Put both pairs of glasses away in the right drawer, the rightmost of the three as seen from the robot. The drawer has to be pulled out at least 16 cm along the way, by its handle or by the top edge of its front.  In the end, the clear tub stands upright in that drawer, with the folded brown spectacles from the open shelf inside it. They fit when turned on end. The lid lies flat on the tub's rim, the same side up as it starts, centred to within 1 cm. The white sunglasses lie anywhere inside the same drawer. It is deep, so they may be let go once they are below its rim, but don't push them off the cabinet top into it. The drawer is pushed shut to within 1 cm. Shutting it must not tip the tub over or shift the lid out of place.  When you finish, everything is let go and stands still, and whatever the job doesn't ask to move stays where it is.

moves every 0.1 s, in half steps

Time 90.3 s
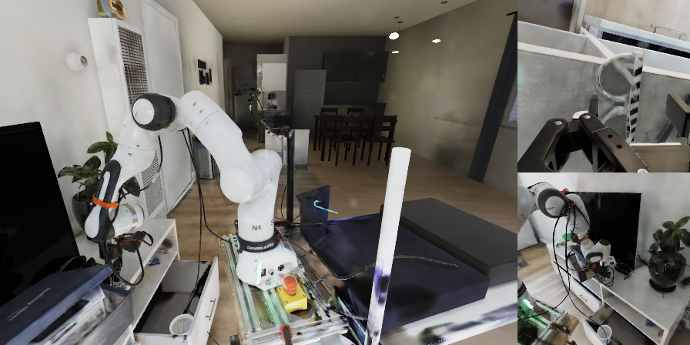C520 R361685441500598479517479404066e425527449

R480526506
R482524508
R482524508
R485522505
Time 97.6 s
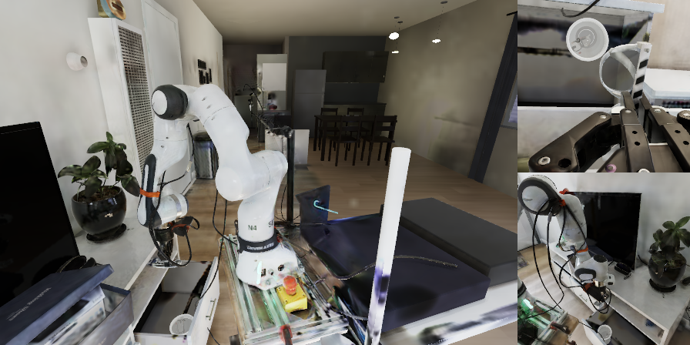C520 R401688475504599488502488401009e438520463

R516532553506500503491
R502540559506500503491
R498552569506500503491
R493542557
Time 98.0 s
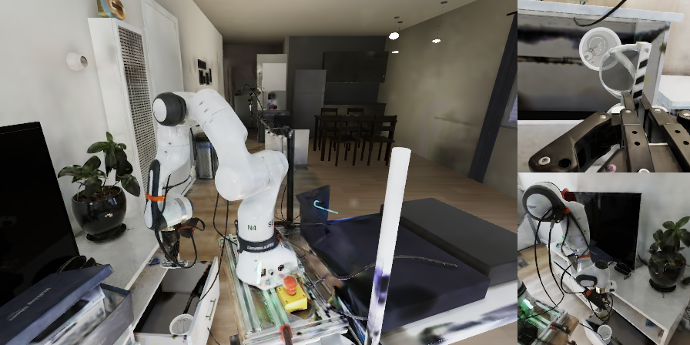C520 R405693481504599489500489401009e437525466

R492548561504500504491
R491552565504500504491
R491558574506500503491
R489544561
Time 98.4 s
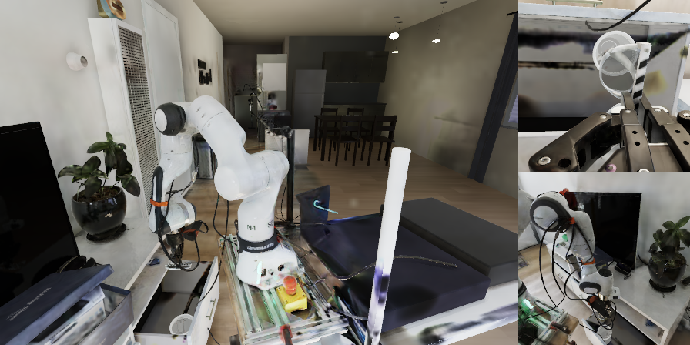C520 R407703490505599490498491400009e435534472

R489548561506500503491
R489552564
R490558572506500503491
R489544561
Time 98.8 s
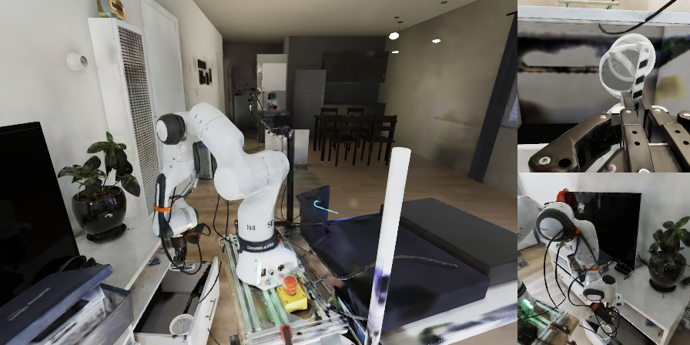C520 R408711498506600492496492400009e435542475

R489548564504500501491
R488552565
R490558572504500501491
R489544558
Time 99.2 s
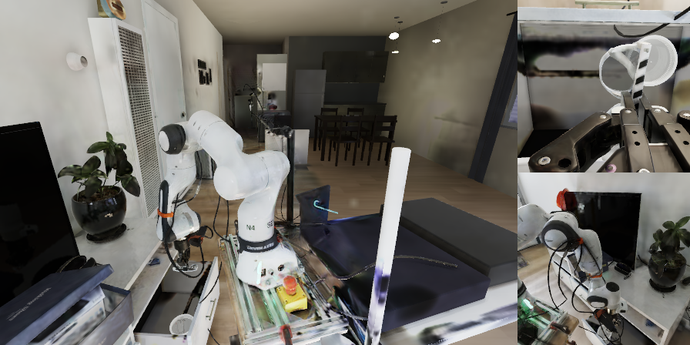C520 R409719506506600494494495400009e435551478

R491550560501500501491
R491556560501500501491
R489564567501500501491
R488550554
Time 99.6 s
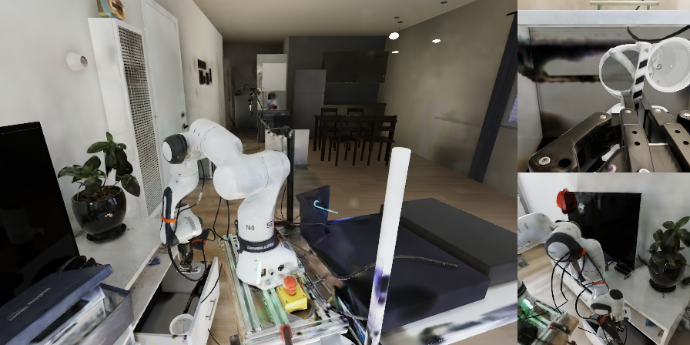C520 R411728513506600495493496400009e436560481

R486558547
R484568540501500501491
R484580540
R483560533
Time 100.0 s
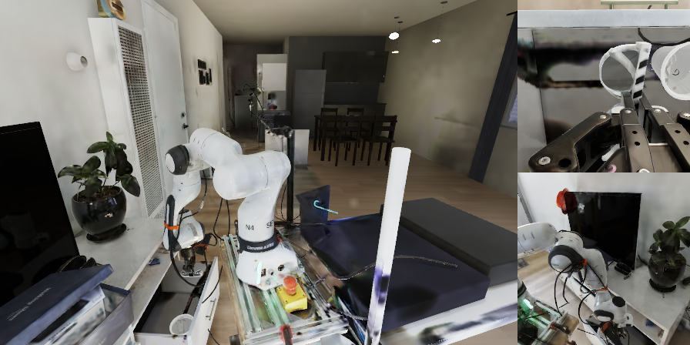C520 R412738517507600496492496400009e437571482

R482568527
R481572523
R479578522
R478564520
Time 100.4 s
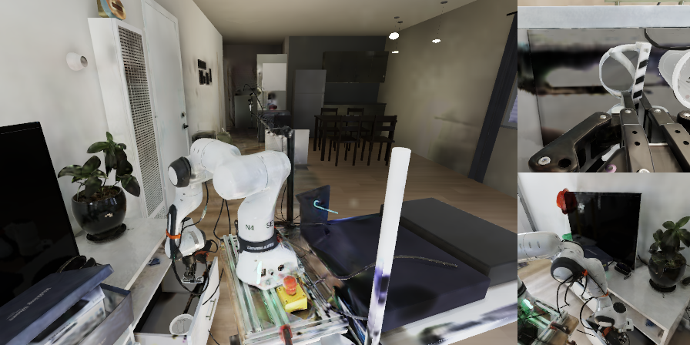C520 R412749518507600496492496400009e438583481

R478558520
R478550520
R478542520
R478536520
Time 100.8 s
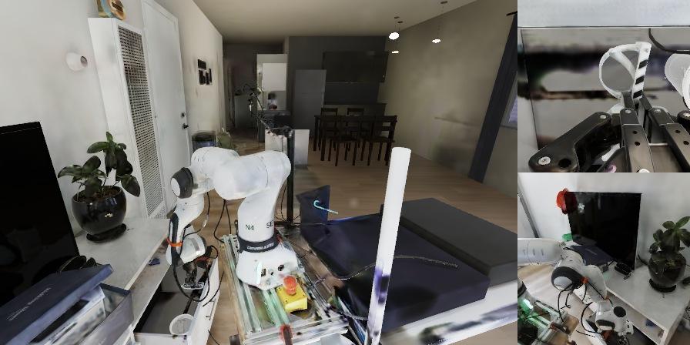C520 R412758518507600496492496400009e440592479

R481528520
R481522520
R482516519
R481514518
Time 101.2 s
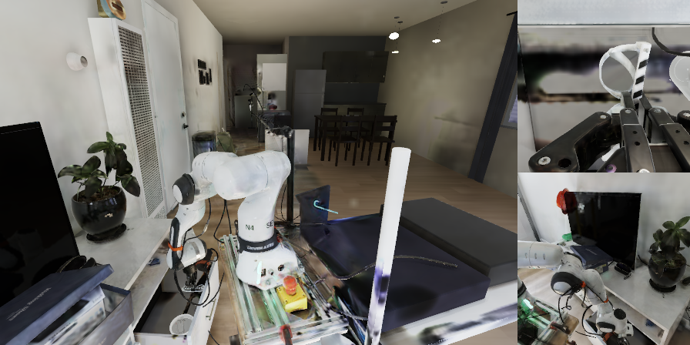C520 R412762518506600496493496400009e442598478

R482512516
R482512516
R482506516
R484500517
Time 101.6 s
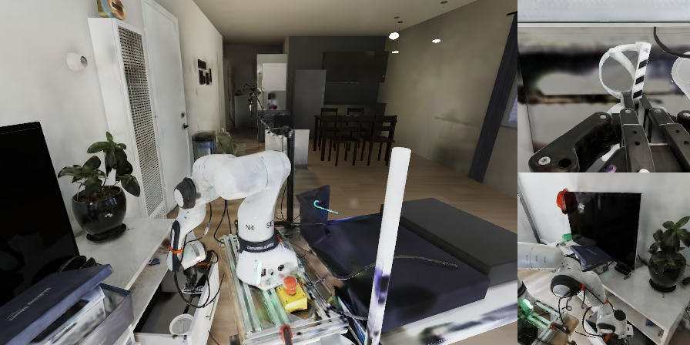C520 R411765518506600496493497400009e443601477

R484494517
R485492516
R483490515
R485490513
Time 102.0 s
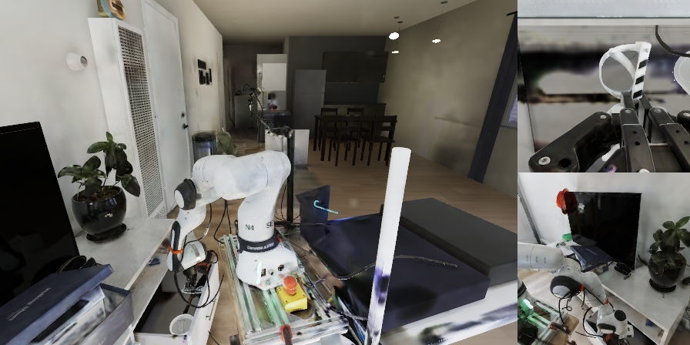C520 R411765519506600496493497400009e443602477

R486490512
R492492506
R496496502
hold
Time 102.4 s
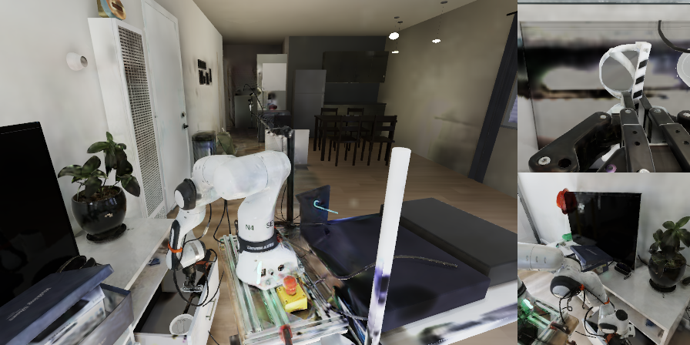C520 R409764521506600497493497400009e443602477

hold
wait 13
R503498500500500500540
R503498500500500500540
R501498499500500500540
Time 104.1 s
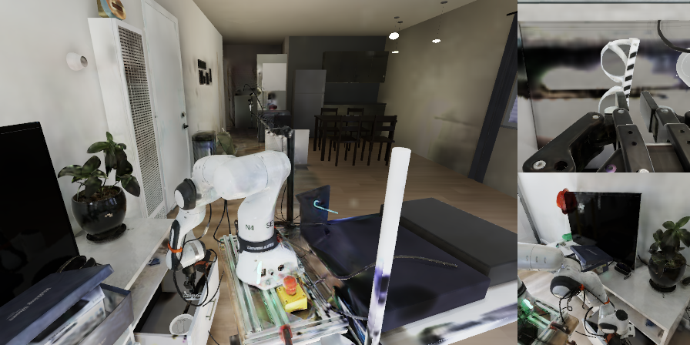C520 R409764520506600496492497400024e443602477

R501498499500500500532
R501498499500500500523
R500498500500500500513
hold
